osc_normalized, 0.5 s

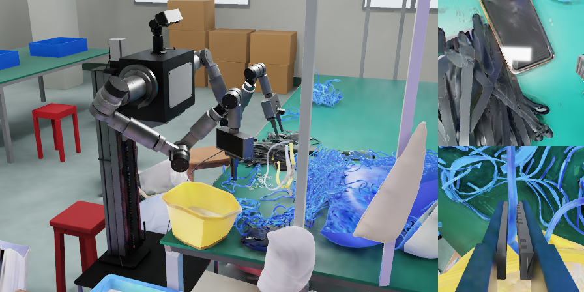R 353 -134 156, 1 0 -100, 84 -54 0, 6. L 400 407 164, 32 1 -95, 3 -100 0, 92. Camera 847 -1682 869, -32 88 -34, 94 34 0

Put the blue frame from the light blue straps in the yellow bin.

[-0.052, -0.210, 0.068, 0.000, -0.087, -0.374, 1.00, 0.000, 0.000, 0.000, 0.000, 0.000, 0.000, -1.00]
